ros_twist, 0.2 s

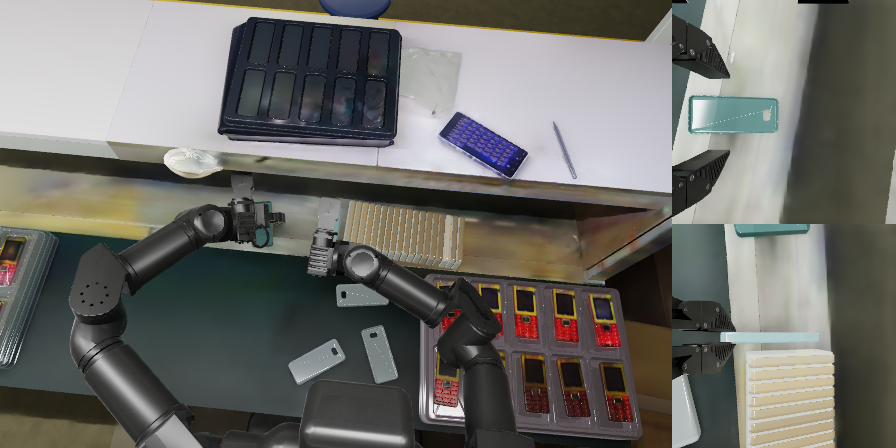R 496 67 69, 34 -2 -94, -6 -100 0, 12. L 568 270 66, 33 7 -94, 19 -98 0, 87. Camera 59 33 1245, 41 2 -91, 10 -99 2

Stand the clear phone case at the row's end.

right_twist: {linear: {x: 0.047, y: -0.076, z: -0.036}, angular: {x: 0.00, y: 0.00, z: 0.01}}
right_gripper: {position: 0.000}
left_twist: {linear: {x: 0.039, y: 0.013, z: -0.098}, angular: {x: 0.03, y: -0.03, z: -0.09}}
left_gripper: {position: 0.080}
